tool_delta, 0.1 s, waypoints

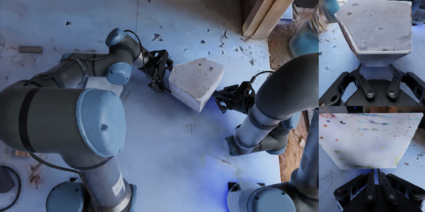R 214 950 335, -68 56 48, 58 1 81, 12. L 45 937 378, 67 70 -25, -33 -3 -94, 84. Camera 973, -1 96 29, 100 1 0

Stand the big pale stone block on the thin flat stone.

R505498502499501500501 L500501497500500500491
